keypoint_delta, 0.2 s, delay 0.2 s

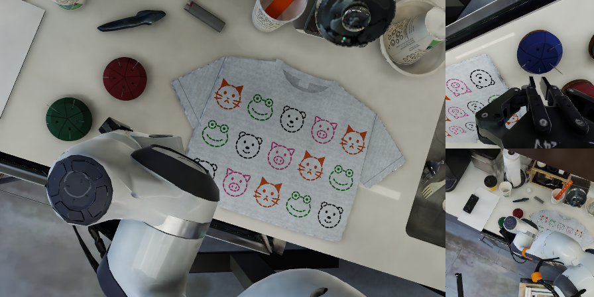R -17 780 13, 16 98 14, -74 3 67, 17. Camera 1010, 15 99 1, 99 -15 0

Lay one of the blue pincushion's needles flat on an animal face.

R500507500489502507496500500
